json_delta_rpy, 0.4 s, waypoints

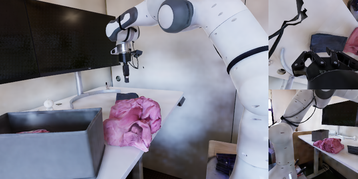R 603 -330 120, -9 10 -99, -55 83 13, 60. Camera 133 512 291, 44 -87 -23, -90 -44 -4

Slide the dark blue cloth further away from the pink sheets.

{"arm": {"position": {"x": 9.7, "y": -8.7, "z": 0.2}, "rotation": {"roll": 1.4, "pitch": -0.4, "yaw": 1.4}}}
